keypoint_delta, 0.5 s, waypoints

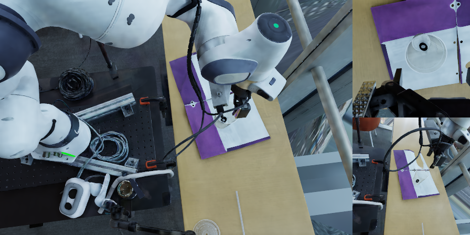R 182 685 289, 0 100 0, -11 0 99, 88. Camera 913, 0 95 32, 100 0 0

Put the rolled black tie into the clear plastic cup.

done
